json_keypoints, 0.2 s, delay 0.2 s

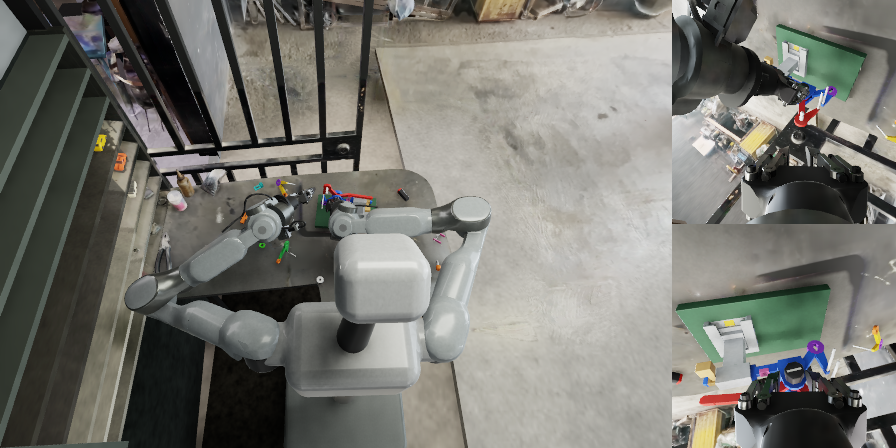R 562 18 128, 71 3 -70, 11 98 16, 37. L 516 109 273, 73 -44 -53, 8 82 -57, 25. Camera -184 39 1283, 49 -1 -87, -2 -100 0
{"right": {"points": [477.0, 14.0, 212.5, 559.1, -9.9, 123.6, 565.7, 46.4, 133.1]}, "left": {"points": [428.6, 160.8, 335.7, 517.9, 126.8, 259.8, 514.5, 90.2, 285.3]}}

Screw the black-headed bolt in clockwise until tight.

{"right": {"points": [478.6, 22.7, 214.9, 560.7, -7.3, 127.7, 567.2, 50.0, 133.4]}, "left": {"points": [428.5, 160.6, 335.6, 517.9, 126.8, 259.7, 514.5, 90.1, 285.2]}}
